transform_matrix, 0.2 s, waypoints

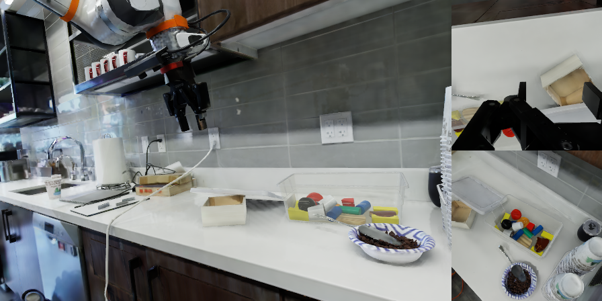R 469 -76 302, 21 -2 -98, 14 99 1, 65. Camera 0 -520 279, 80 60 -6, 59 -80 -10
matrix: -0.967 0.143 0.212 0.469 0.141 0.990 -0.021 -0.076 -0.213 0.010 -0.977 0.302; gripper: 0.065

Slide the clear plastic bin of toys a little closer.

matrix: -0.937 0.286 0.200 0.501 0.287 0.958 -0.025 -0.097 -0.199 0.034 -0.979 0.285; gripper: 0.044
